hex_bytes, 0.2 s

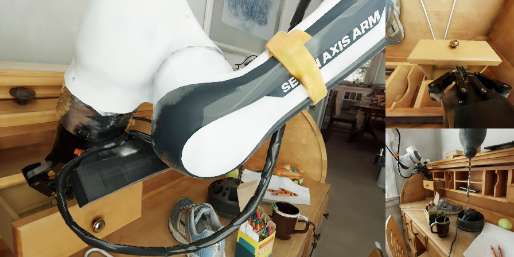R -186 221 355, -40 85 33, -61 2 -79, 6. Camera 451, 2 25 97, 100 -10 0

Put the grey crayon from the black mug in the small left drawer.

8237FF841800800800FFF
